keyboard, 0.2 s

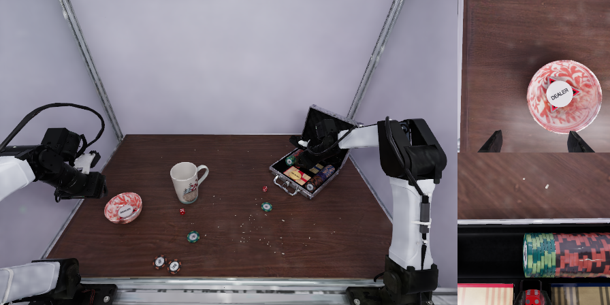R 298 613 676, -37 82 43, 75 -1 66, 15. L -400 501 420, -1 91 41, 100 0 3, 57. Camera 652, 0 63 77, 100 0 0

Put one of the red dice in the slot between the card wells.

R> k1 z11 L> x1
